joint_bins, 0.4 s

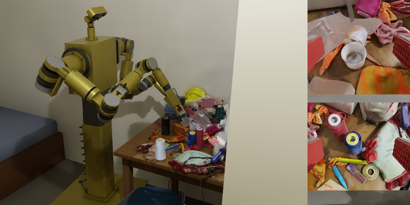R joints -33 88 -157 93 31 -89 -131, 596 -98 206, 47 22 -85, 42 -91 0, 83. L joints -84 -101 138 -118 40 75 -26, 549 209 82, 78 -11 -62, -16 -99 -2, 81. Camera 990 -1676 884, -32 88 -34, 94 34 0

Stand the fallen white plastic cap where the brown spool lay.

128 128 128 128 128 128 128 255 93 124 78 131 49 160 202 255
